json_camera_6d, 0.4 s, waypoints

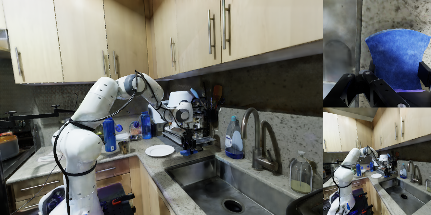R 189 307 1090, 7 99 9, -45 -5 89, 61. Camera 632, -6 -99 -11
{"arm": {"position": [0.189, 0.307, 1.090], "rotation": [-0.889, 0.106, -0.446, -0.453, -0.048, 0.890], "gripper": 0.061}}

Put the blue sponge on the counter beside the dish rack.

{"arm": {"position": [0.195, 0.319, 1.099], "rotation": [-0.888, 0.107, -0.447, -0.455, -0.072, 0.887], "gripper": 0.020}}
